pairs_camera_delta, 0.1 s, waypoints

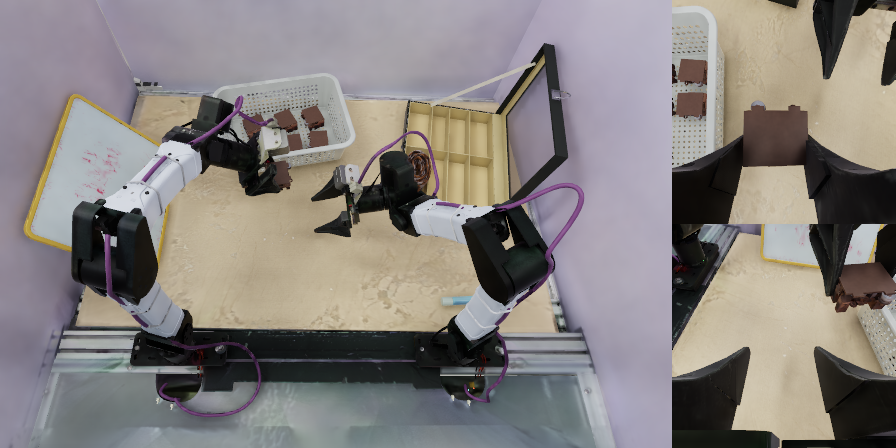R -40 -25 937, -99 14 7, -11 -93 35, 70. L -136 -106 952, 75 13 65, 19 90 -40, 58. Camera 975, 4 -46 -89

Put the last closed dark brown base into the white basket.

R: position x=+11 y=+25 z=+3 rotation rx=-5.7 ry=+1.7 rz=-3.0 grip=-1 | L: position x=-40 y=-116 z=+58 rotation rx=+7.6 ry=-4.1 rz=+0.5 grip=-41
